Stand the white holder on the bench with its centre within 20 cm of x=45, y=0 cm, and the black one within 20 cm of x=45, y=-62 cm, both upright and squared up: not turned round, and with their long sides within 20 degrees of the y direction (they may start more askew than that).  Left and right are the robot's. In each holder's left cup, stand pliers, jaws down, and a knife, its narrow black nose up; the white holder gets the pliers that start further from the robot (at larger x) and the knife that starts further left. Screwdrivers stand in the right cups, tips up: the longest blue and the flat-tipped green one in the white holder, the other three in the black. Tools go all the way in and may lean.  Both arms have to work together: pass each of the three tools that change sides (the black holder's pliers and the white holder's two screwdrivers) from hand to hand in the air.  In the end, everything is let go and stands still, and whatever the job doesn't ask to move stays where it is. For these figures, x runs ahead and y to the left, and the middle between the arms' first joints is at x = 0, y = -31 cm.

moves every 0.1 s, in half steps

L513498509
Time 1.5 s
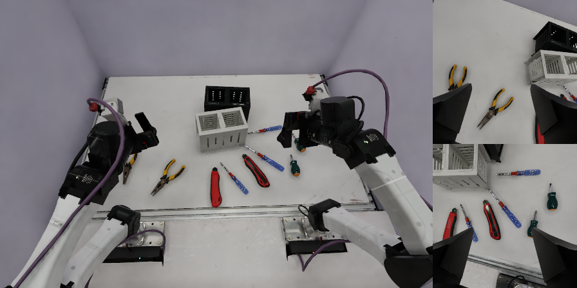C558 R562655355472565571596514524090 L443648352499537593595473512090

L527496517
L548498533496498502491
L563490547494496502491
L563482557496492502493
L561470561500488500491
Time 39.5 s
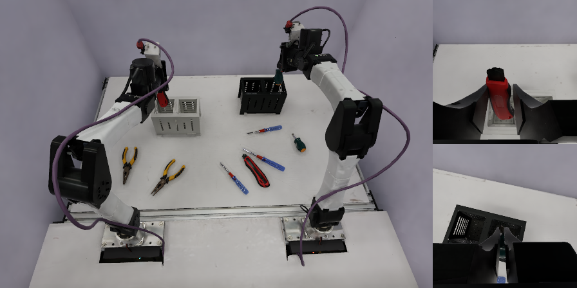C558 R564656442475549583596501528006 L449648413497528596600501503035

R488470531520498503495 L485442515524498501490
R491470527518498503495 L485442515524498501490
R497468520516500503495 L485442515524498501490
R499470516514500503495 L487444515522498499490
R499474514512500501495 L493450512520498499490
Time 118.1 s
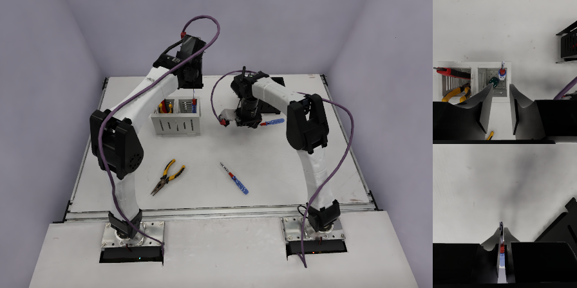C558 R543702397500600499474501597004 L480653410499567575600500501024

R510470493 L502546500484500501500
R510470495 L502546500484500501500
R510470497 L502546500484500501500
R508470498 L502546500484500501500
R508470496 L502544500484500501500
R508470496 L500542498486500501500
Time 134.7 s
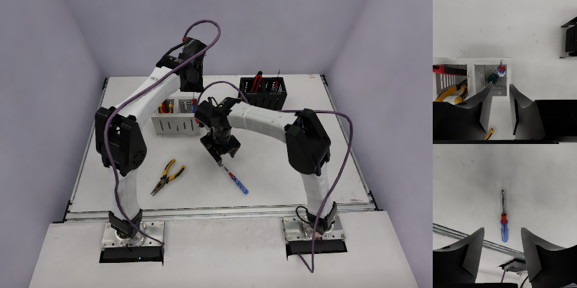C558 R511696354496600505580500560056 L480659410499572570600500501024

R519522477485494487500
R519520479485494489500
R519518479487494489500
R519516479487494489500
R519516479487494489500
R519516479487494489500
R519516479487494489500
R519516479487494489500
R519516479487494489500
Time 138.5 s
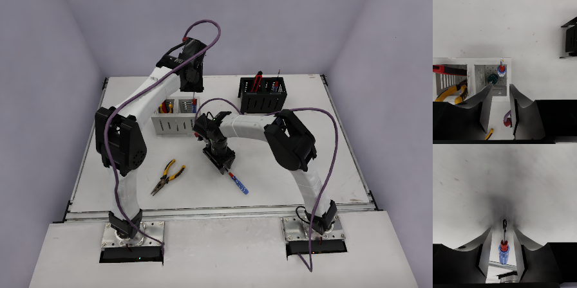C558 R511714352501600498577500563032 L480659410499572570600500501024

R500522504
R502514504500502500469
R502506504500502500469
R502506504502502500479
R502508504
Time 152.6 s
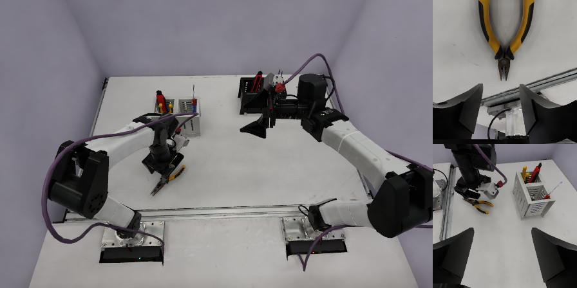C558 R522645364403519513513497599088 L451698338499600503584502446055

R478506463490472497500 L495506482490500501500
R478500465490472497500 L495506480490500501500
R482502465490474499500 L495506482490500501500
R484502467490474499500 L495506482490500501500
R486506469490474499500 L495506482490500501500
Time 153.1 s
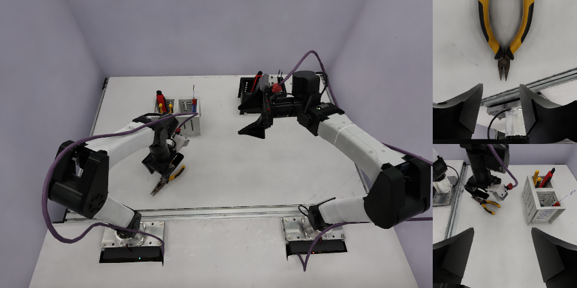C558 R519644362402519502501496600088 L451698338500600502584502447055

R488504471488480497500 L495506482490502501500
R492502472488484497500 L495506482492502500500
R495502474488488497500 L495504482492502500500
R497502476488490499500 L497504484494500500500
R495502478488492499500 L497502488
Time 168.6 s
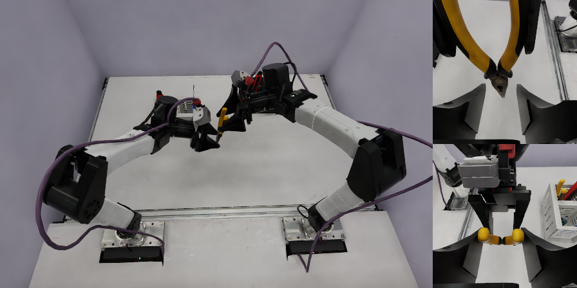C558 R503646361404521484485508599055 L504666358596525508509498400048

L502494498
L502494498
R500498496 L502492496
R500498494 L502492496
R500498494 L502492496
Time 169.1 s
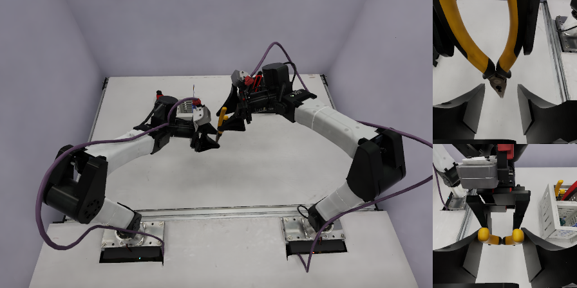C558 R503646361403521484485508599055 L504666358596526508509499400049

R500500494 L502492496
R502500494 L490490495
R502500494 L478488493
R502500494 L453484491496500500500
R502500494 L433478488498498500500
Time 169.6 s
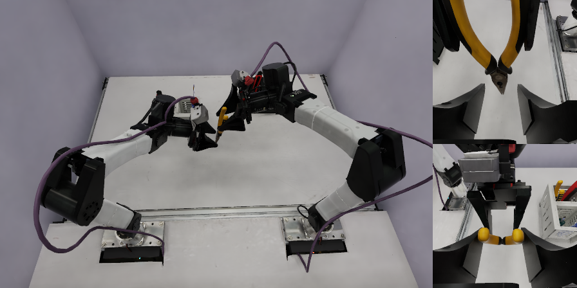C558 R503646361403521484485507599055 L501665359596526510511498401049

R504500496498504500490 L425476486496490504500
R504498498498508500490 L427480482492482506500
R512496507496522498490 L431486480489474511500
R521492517496538496490 L427492486485464515500
R532480534498550496490 L415500493481456519506
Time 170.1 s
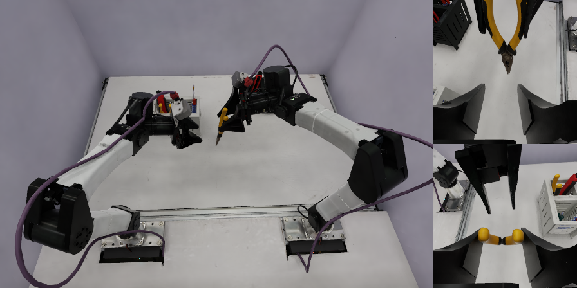C558 R504648362403522491493510599055 L488657359592529525526501404050

R537466550500558496490 L406504497477452521506
R529466544502546498490 L428512498477462515505
R535474560500550498490 L426508500477464515500
R542480572498552496490 L424506498477462513500
R540482564498546496490 L432506500481468511500
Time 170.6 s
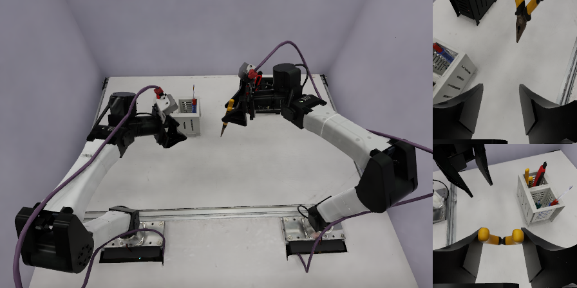C558 R507644369404525513516509598055 L475656360582539543547497412054

R546474574500548498490 L428498498483466513506
R548464579502548498490 L430498496483466513506
R544458576502544500490 L434500498483468511500
R547452584504546500490 L434500498485466511500
R547460588500548498490 L438502495485466511500
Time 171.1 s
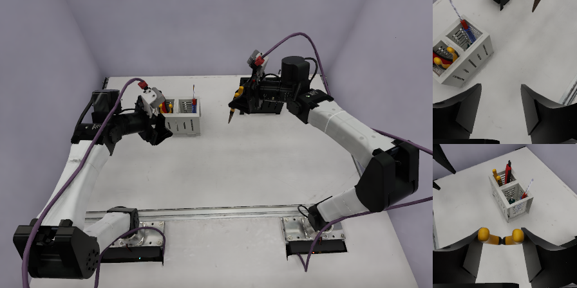C558 R514641382410526535538507592055 L462653361568547556565498424060

R547474586498546496490 L442502495485468511500
R551480593496548496490 L446500497485466511500
R553484593494550496490 L450502497485466511500
R553480591496548496490 L456504496486468509500
R555476593496550496490 L462506496488472507500
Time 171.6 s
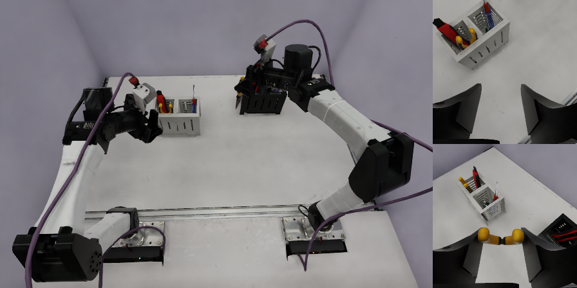C558 R522638398423530557561506579055 L452651361552555565579499438060

R557474595498552498490 L470506496490478505500
R555476587498550498490 L478504497492482502500
R557478589498552498490 L484504499494488502500
R559478591498554496490 L490504499494490500500
R555476581500550498490 L494502498496494500500
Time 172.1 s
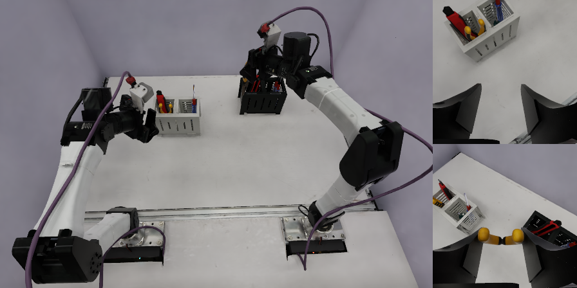C558 R528636414440533573578505563055 L449651361545558568583500444060

R559478583500556498490 L496502498496496498500
R563480585500560498490
R563480587500566496490
R563480583500570496490
R551484553500556498490
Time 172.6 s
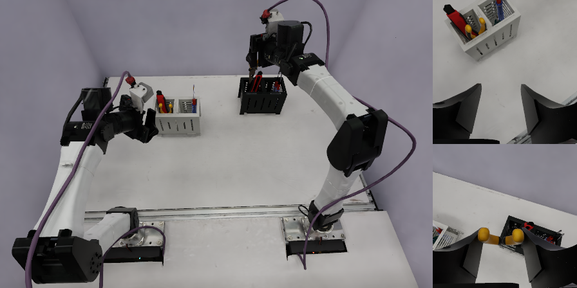C558 R536635429465535587593502537055 L449651361545558568584500445060

R546490537500556498490
R538494528502556498490
R531500524504550498490
R527506519504542500490
R529510510504534500490
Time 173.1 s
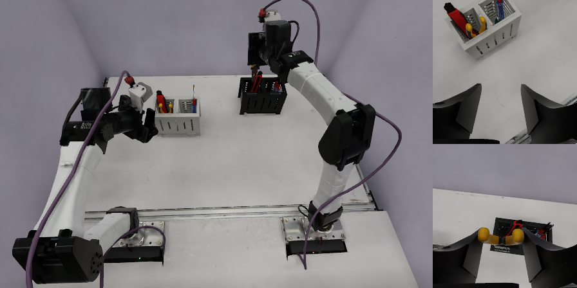C558 R538638433484538591598499517055 L449651361544559568584499446060

R529504508506530502490
R522502507506524502490
R516508505506520502490
R512508505506516504490
R510510507506514504490
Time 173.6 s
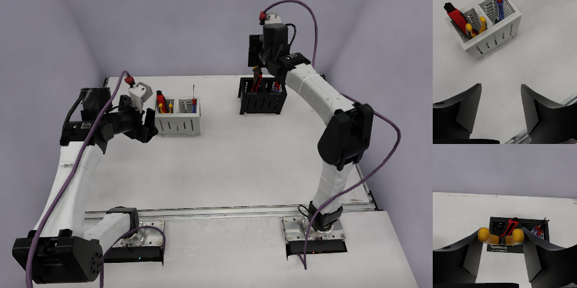C558 R540641434492538592600498509055 L449651361544559568584499446060

R510508507506512504490
R510498507508512504490
R510494507508512504490
R510492507508512504490
R510490507508512504490
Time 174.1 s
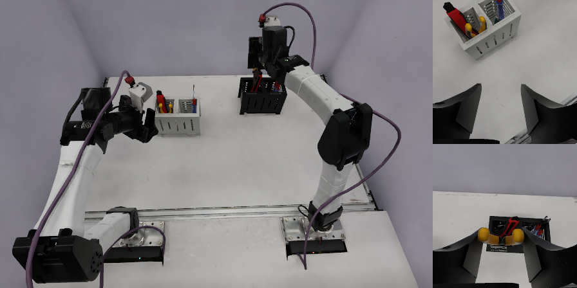C558 R540643434493538592600498509055 L449652361544559567584499446060

R510490505508512504490
R510492505506512504490
R510492505506512504490
R510492505506510504490
R510492505506510504490
R510492505506510504490
R510492505506510504490
R510492505506510504490
R510492505506510504490
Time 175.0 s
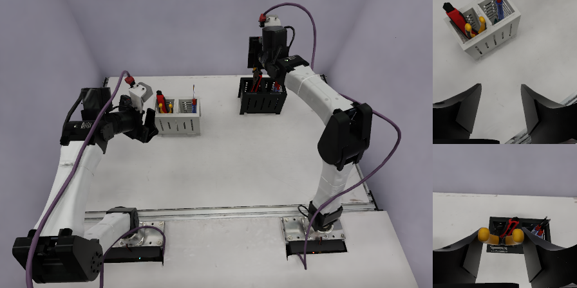C558 R540642434493538592600498508055 L449652361545559567584498446060

R510492503506510502490
R508492504506508502490
R504492502504506502490
R502490500
R500492500
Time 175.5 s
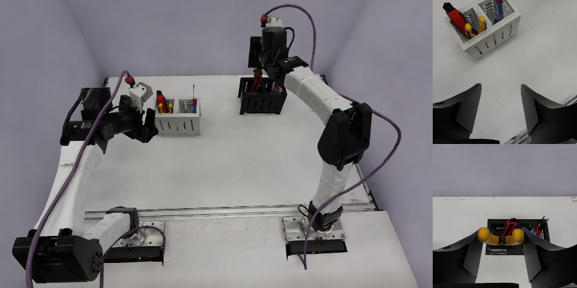C558 R542643435496536593600499504055 L449652361545559567584498446060

R500492498
R500492498
R500492498
R500492498
R500492498
R500492498
R500492498
R496504500
R496514500
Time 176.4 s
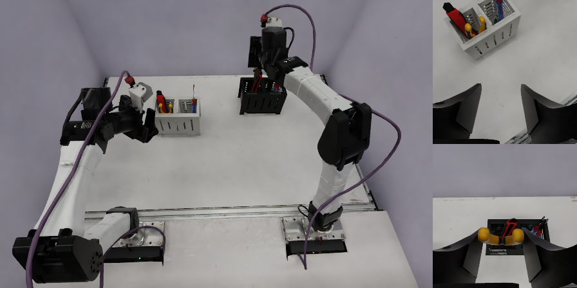C558 R541643435497536593600499504055 L449652361545559567584498446060

R494544502
R492570502
R494556502
R494556504
R495556510506500502490
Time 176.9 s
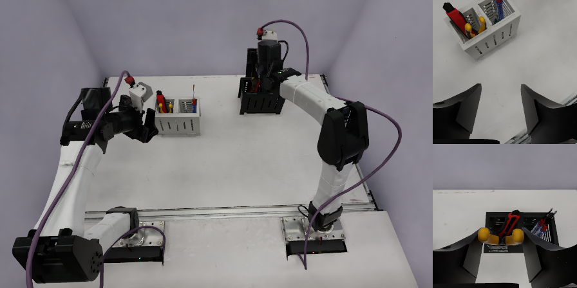C558 R541654434497537593600498504055 L449652361545559567584498446060

R495570510506502502490
R496588508
R497594510
R497576510
R497564510
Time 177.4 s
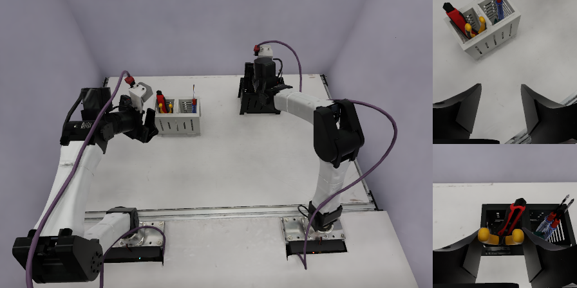C558 R541669434498536593600498503055 L449652361545559567584498446060

R498560506
R498548506
R498540506
R498526506
R498516504
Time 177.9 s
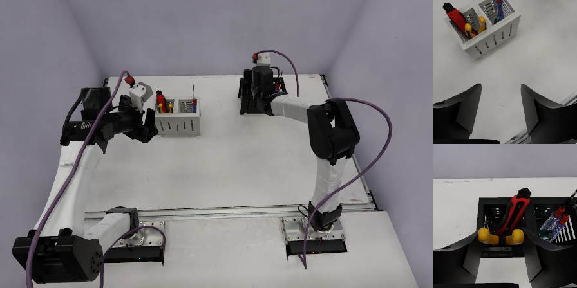C558 R540676435498535594600499503055 L449652361545559567584498446060

R500510504500498500520
R500512502500498500520
R500514500498498498519
R502522498494498498500
R504528494492498496500
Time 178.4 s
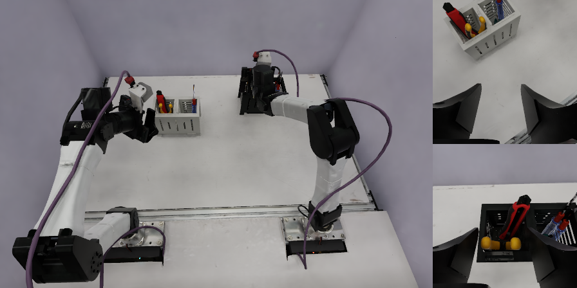C558 R540674436497531595600501503074 L449652361545559567584498446060

R504530494490498495500
R504530494490498495500
R503520486486498495500
R505506480484498495500
R506480462474498495500
R507448444466498496500
R514424425466498496500
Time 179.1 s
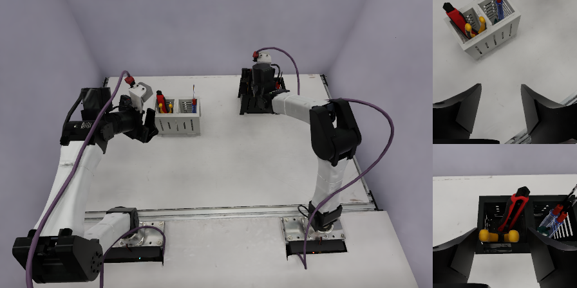C558 R541672433498539592600499502074 L449652361545559567584498446060

R519416411470498498500
R525444404470496498500
R530482396466496496495
R534508394466496494495
R538518386466496494500
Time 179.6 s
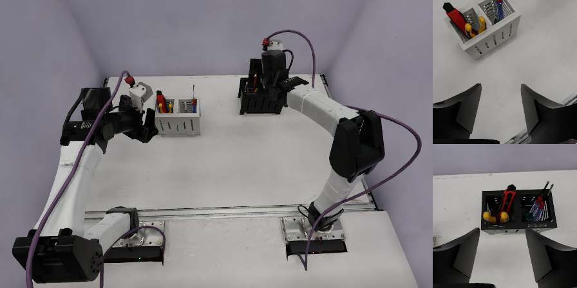C558 R545657420498545589600501501070 L449652361545559567584498446060

R531526404470494494500
R531522404474494493495
R531520404476494495495
R538524390474494493500
R529518408476494495500
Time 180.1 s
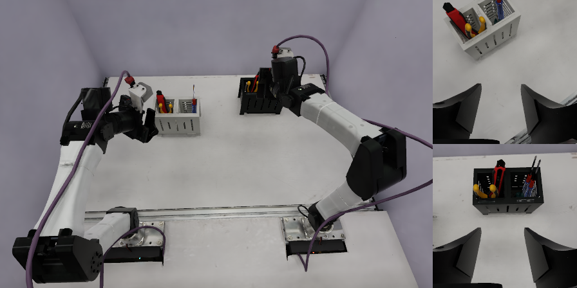C558 R551655405499551586600500501066 L449652361545559567584498446060

R529512408478494497500
R531518406476494495500
R538530390472494494500
R531528408474494493500
R533524406474494495495
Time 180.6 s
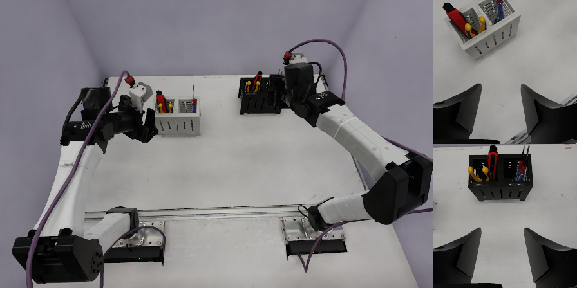C558 R556650392498553585600501502065 L449652361545559567584498446060

R535526404474494495495
R540534392470494494500
R535532406472496494500
R531530414472496494500
R530536422472496494500
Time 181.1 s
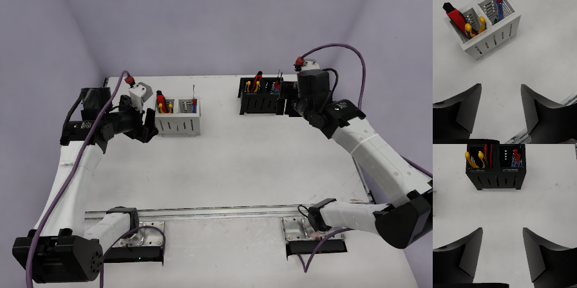C558 R561647380497555583600501503061 L449652361545559567584498446060

R530542422470496494500
R530538426472496494500
R528536434472496496500
R525538443474496493500
R521540449474496493500
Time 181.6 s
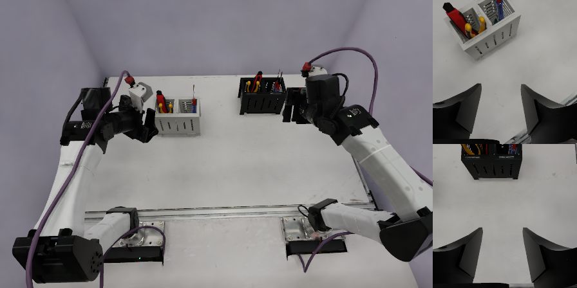C558 R564647373496559581600501504061 L449652361545559567584498446060

R517538451474496493500
R517536453476496495500
R517534453476498495500
R518530455478498495500
R516532459478498495500
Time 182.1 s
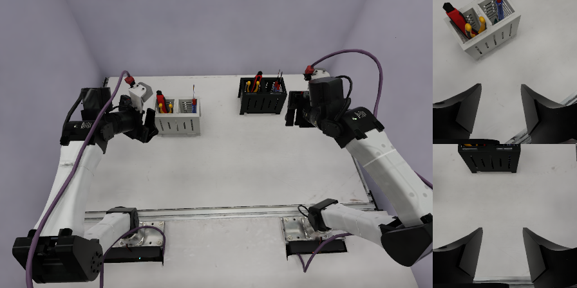C558 R566647369496561579600501504061 L449652361545559567584498446060

R512532465480498495500
R510532471480498495500
R509530473482498495500
R509530473482498497500
R509528473482498497500
R509528473482498497500
R509528473482498497500
R509528475482498497500
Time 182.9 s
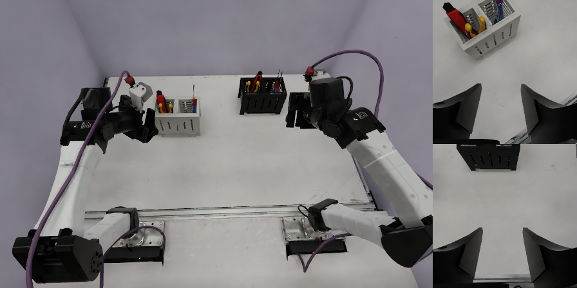C558 R566648368497562578600501504061 L449652361545559567584498446060

R509528475482498497500
R509526477484498497500
R507522480486498497500
R505522480486498497500
R507522480486498497500
R507522482486498497500
R505520482488498497500
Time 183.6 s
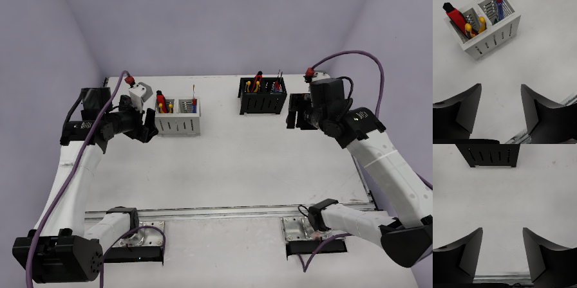C558 R567649367496564577600501504061 L449652361545559567584498446060

R505520482488498497500
R505520482488498497500
R505520482488498495500
R505520482488498497500
R505520482488498497500
R505520482488498497500
R505520482488498495500
R505520482488498495500
R505518484488498497500
R503516486490498497500
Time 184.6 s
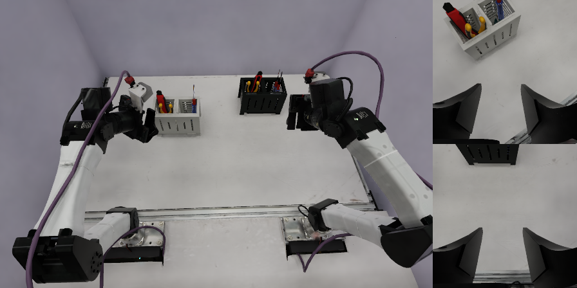C558 R567649367497565576600500504061 L449652361545559567584498446060

R503514488490498497500
R503514488492498496500
R503514488492498496500
R503512490492498496500
R503512490492498496500
R503512490492498496500
R503512490492498496500
R503512490492498496500
R503512490492498498500
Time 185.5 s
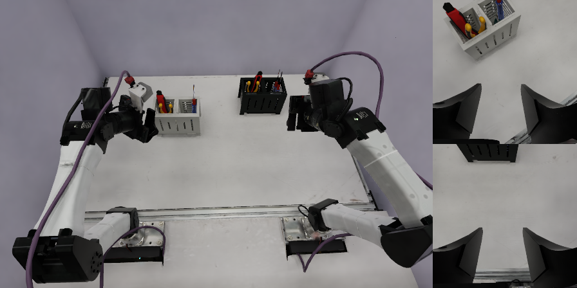C558 R567650366497566575600500504061 L449652361545559567584498446060

R502508494
R500506498
hold
hold
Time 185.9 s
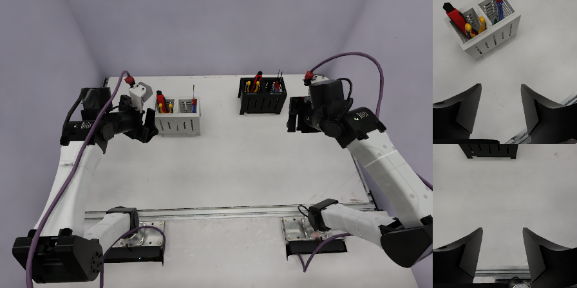C558 R568651365497568573600500505061 L449652361545559567584498446060

done
